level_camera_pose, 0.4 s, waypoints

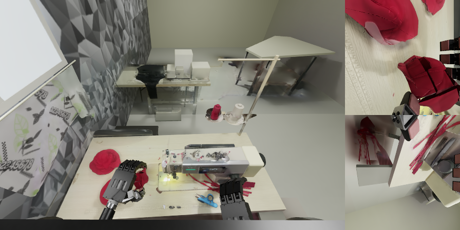R 294 778 180, -29 73 62, 69 -29 66, 106, tips -34 87 165, 41 198 217, 36 224 192, 34 245 163. L -185 813 318, 91 25 32, 39 -32 -86, 94, tips -30 -94 161, 14 -194 196, 5 -218 172, 3 -236 141. Base. Camera 884, 0 68 73, 100 1 0
R573695295471573562569471566106t500500500i500500500m500500500r500500500 L454703330591525532539468414094t500500500i500500500m500500500r500500500 B500500500

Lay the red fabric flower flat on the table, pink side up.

R573695295472573562569471566106i501499499 L461700357586493551540448425094
